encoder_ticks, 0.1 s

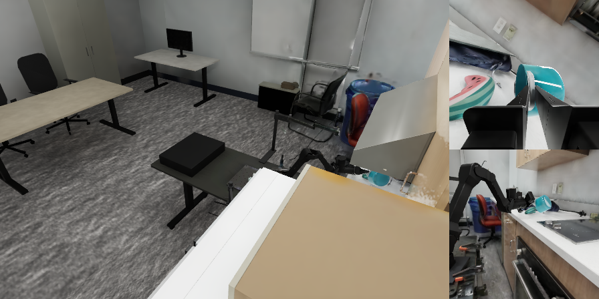R joints 55 119 67 59 22 -40, 381 434 295, 83 55 11, 38 -70 61, 6. Camera 915 -1301 1473, -64 54 -55, 64 77 0
2675,3403,2812,2716,2293,1589,6

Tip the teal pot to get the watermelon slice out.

2659,3373,2813,2671,2286,1670,0
